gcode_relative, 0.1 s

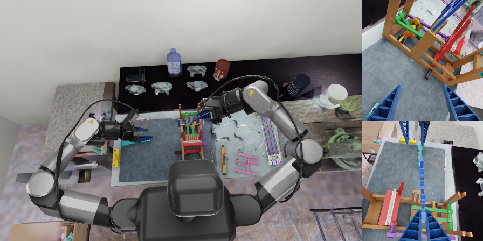R 393 -91 284, -1 71 -70, 99 10 10, 6. L 357 159 192, 10 -81 -58, -76 -44 48, 59. Camera 21 -1 1133, 39 -1 -92, -6 -100 -2

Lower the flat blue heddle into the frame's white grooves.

T1 G91 G1 X0.3 Y-3.7 Z-3.7 A-0.3 B1.6 C-1.8 S0.0
T2 G91 G1 X-2.0 Y2.9 Z-6.9 A-0.1 B-7.1 C-4.1 S59.3
